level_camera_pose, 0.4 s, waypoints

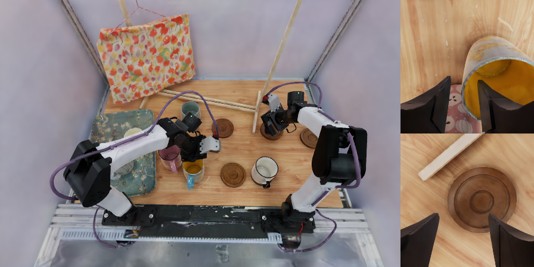R 315 788 499, -31 84 44, 79 -3 61, 64. L -36 752 340, 45 89 4, -2 5 -100, 36. Camera 856, -1 86 51, 100 2 0
R579697375469584544579497561064 L491688335545589504498505400036

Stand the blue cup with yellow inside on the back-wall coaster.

R577698374465583543578500563065 L491688336545589504498506400036
